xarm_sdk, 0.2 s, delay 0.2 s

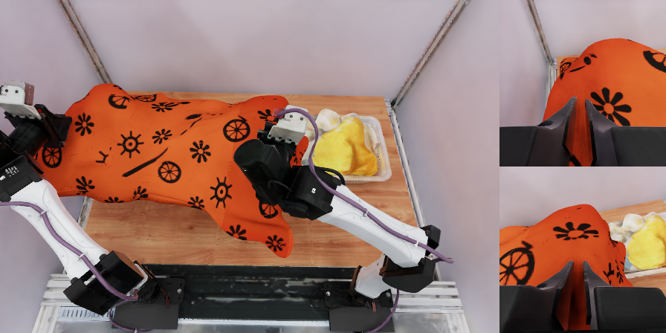R 292 -29 401, 98 -10 -20, -13 -98 -14, 13. L 330 461 400, 97 -12 -21, -12 -99 4, 12. Camera -111 28 985, 48 -1 -88, 1 -100 2
right.set_servo_cartesian([292.3, -29.4, 401.5, -145.6, -76.1, -40.9])
right.set_gripper_position(123)
left.set_servo_cartesian([329.9, 461.4, 399.8, 170.3, -77.5, 2.9])
left.set_gripper_position(119)

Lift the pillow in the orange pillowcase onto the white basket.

right.set_servo_cartesian([334.6, -156.3, 406.2, -139.9, -76.3, -54.9])
right.set_gripper_position(0)
left.set_servo_cartesian([354.3, 323.3, 413.1, 178.9, -79.1, -15.5])
left.set_gripper_position(0)
